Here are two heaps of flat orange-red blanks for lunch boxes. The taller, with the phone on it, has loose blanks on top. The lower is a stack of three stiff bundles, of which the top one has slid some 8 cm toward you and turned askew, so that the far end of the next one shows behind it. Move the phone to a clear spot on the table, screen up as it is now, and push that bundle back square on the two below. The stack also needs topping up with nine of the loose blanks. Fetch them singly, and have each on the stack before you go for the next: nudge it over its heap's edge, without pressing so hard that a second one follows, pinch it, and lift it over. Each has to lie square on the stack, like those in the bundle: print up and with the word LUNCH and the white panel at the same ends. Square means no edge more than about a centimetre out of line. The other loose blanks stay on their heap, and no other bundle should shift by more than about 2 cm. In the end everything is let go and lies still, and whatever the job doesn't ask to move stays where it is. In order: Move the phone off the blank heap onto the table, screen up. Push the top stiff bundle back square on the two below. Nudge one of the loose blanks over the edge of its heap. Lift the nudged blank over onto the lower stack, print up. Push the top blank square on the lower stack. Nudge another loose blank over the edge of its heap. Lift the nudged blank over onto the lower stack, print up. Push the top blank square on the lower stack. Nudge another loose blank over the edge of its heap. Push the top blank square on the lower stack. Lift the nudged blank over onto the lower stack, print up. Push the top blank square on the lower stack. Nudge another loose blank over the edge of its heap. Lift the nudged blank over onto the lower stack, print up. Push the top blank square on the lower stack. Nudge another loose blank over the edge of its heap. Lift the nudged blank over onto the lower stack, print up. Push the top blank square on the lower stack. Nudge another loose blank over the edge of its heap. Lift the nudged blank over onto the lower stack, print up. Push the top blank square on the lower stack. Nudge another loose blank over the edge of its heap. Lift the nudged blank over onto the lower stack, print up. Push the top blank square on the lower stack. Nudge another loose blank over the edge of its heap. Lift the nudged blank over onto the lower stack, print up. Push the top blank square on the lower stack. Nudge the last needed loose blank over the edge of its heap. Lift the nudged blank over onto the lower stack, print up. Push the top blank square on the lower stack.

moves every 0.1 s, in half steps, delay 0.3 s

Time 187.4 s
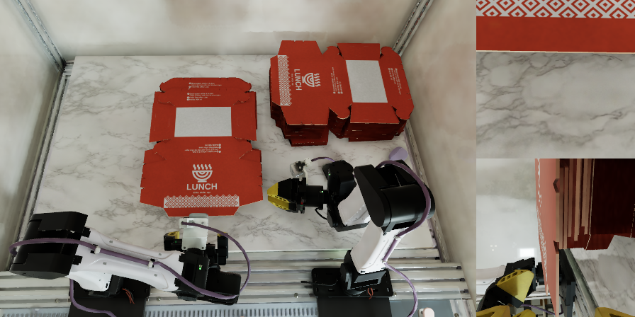C562 R520721339401513508513599501038 L478718312503567574600499497093

hold
hold
hold
hold
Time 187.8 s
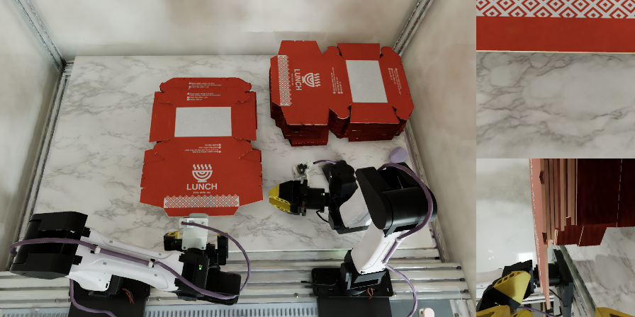C562 R521722338402514510514599499038 L478718312503567574600499497093

hold
hold
hold
hold
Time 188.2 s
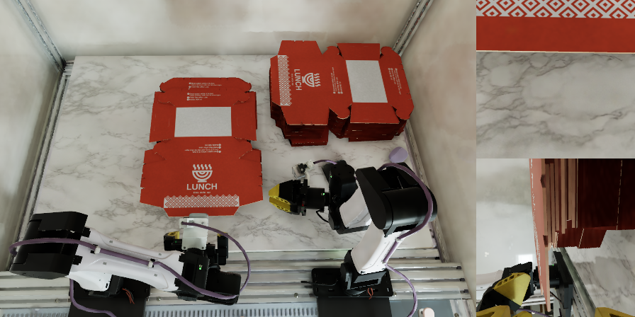C562 R521722339402514511514599499038 L478718312503567574600499497093

hold
hold
hold
hold
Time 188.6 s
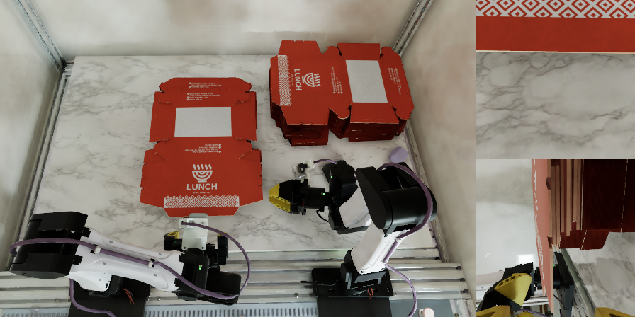C562 R521721339402514511514599500038 L478718312503567574600499497093

hold
R518512519489522486507 L506516508483504498500
R537526540479546473507 L510534515466506496500
R549520553478560466511 L510538523461506495500
R553516555480564465508 L515536522461510495500
R549510556480562468511 L520532520463512496500
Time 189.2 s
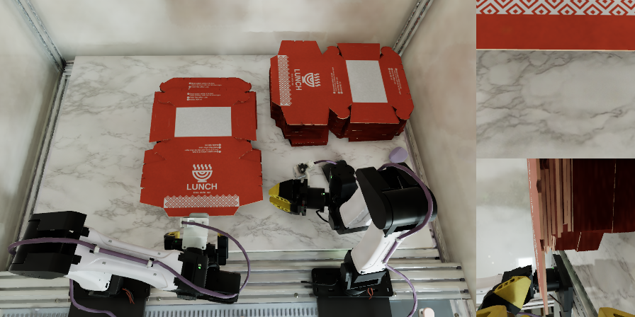C562 R522722340403516515516599496042 L478719313503570572600498497093

R547504557478560469508 L519528524468510495500
R549502556476560473511 L517520525476508496500
R551496559477562475508 L515514526485506497500
R551488562479564476511 L514508524492506496500
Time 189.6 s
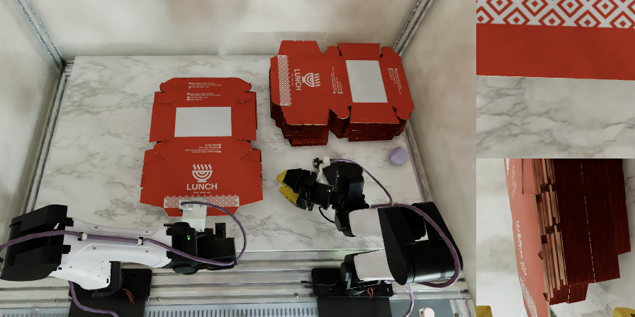C562 R529721349414530542527595487056 L476724319503581558600497499093

R553484560480564478507 L511504524498506497500
R549488566478564479508 L513504523499504496500
R549494568477566480505 L512504521
R546496568475566481507 L512504521
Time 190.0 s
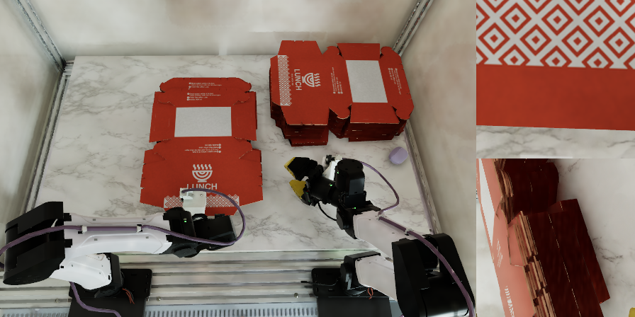C562 R536720356434544560532590470070 L476725323502585552600498499093

R545496567474566483505 L511504524
R545494564475564484507 L511504524500504497500
R545490561476564486505 L513504526
R544492559474564487507 L516502520500504500500
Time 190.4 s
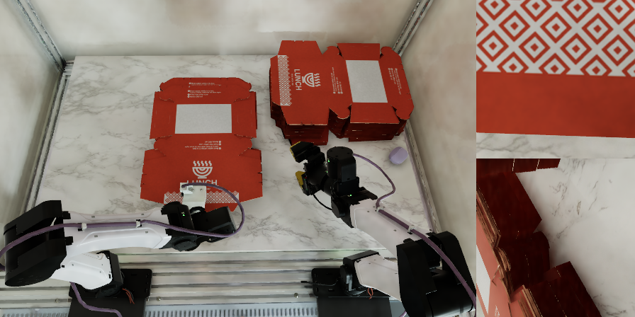C562 R541720366457557570529582451079 L476725326502585552600498499093

R542490556473562488505 L519500518
R536486558475556491507 L521500511
R533484558479550493505 L523496510
R528484555488536494500 L523494510
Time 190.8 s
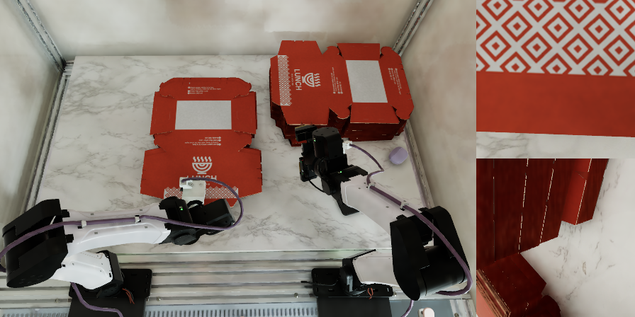C562 R546720376481568571517573434087 L475725329502585552600499499093

R526486553493524495500 L523494510501502494500
R524488540496514495500 L523494510501502494500
R526486536499510496500 L523494510501502494500
R520486522499508496500 L522494508501502494500
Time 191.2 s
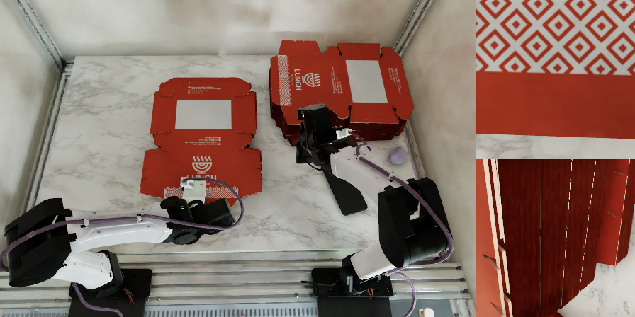C562 R548718387495574567504568426092 L475726330501585552600500498093

R513486513499506496500 L518496506
R508486507 L510500503
R509486505 L504500502
R509486505
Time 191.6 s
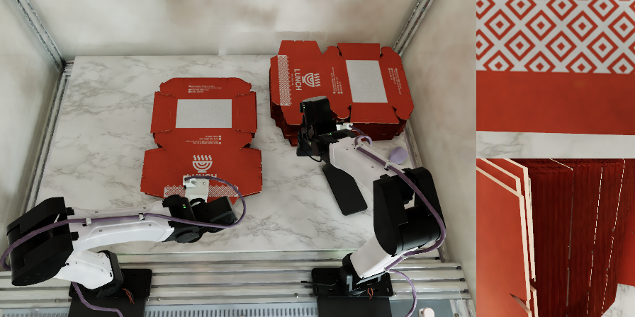C562 R550718392498574567501567426092 L477725331502585552600499497093

R508484507
R508488507
R507494502
R506502498
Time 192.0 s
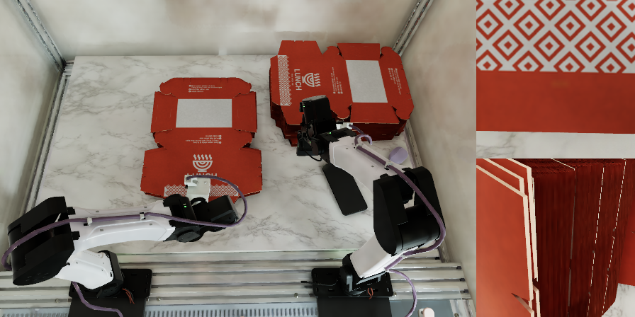C562 R550718392498575567501567425092 L478725331504585552600498497093

R504502499
hold
hold
hold
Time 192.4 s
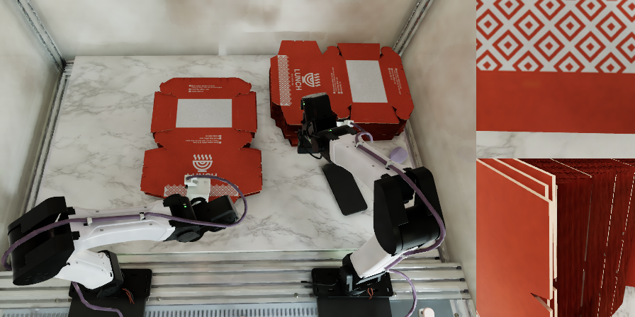C562 R551716392500575567501567425092 L478725331504585552600498497093

hold
R497498515504498502500 L505496506502498499500
R494500528507498502500 L510492515502498496500
R494504535508498504500 L508492519
R493504539508498504500 L506496521
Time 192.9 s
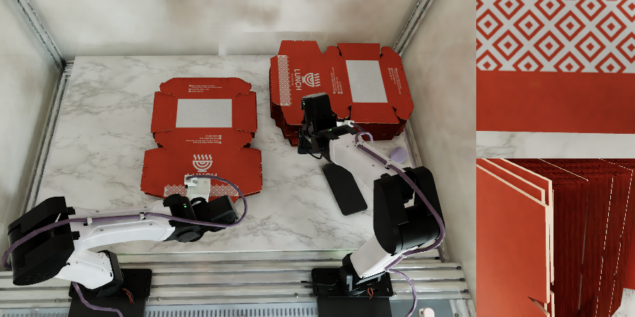C562 R551717392501575566501566425092 L478725331504585552600498497093

R491512525508496504500 L504498515
R492522509505496503500 L504500512
R488512494507494502500 L503500508500500500500
R487508480507494502500 L502500503
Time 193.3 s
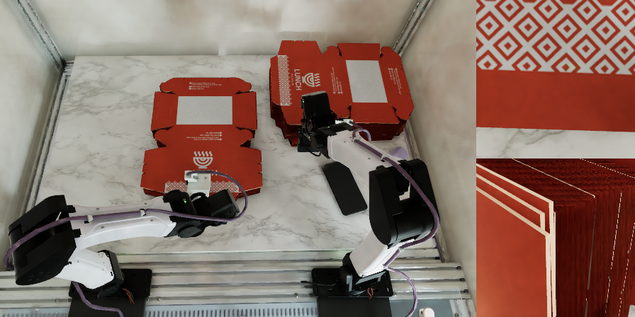C562 R552719395502576565500566424092 L478724333504585553600497498093

R484510464506494501500 L501500502
R484504457506494501500 L497500500500496500500
R486498447506496501500 L488498479504496502500
R488498443 L479496458507494505500
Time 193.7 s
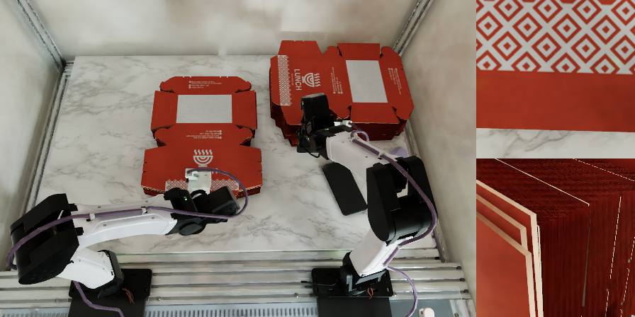C562 R552722396502575567500567425093 L478724335504585553600497498093

R490500442 L471488444515492506500
R493500442501498502500 L460482440523488507500
R493504439497498500500 L455466439535486506500
R495510435494496499500 L453456438544484504500
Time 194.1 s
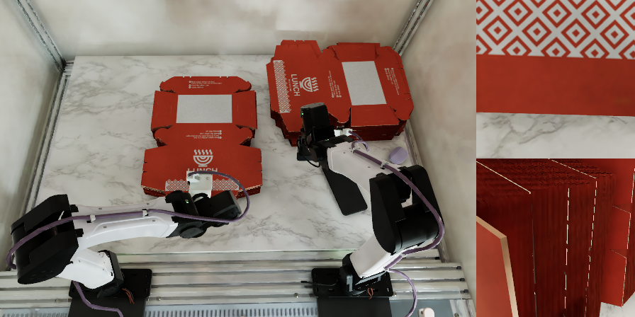C562 R552722389502574568501567426093 L480724332505584554600496498093

R493474452500496500500 L468464431542492505500
R489438470510496503500 L481472428538498506500
R484424492533494507500 L482480461528496506500
R478424507553492512500 L478484492521492504500
